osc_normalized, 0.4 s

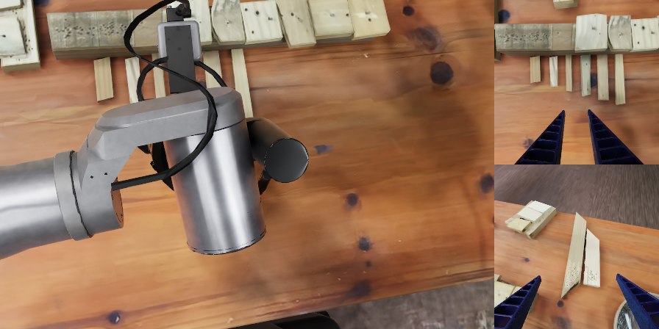R 533 -321 189, 76 21 -61, 27 -96 1, 103. L 356 95 104, 42 -2 -91, -3 -100 0, 33. Camera 186 162 844, 12 -18 -98, -15 -97 16

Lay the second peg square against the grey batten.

[0.000, 0.000, 0.000, 0.000, 0.000, 0.000, -1.00, -0.021, -0.009, 0.014, 0.001, -0.001, 0.000, 0.34]
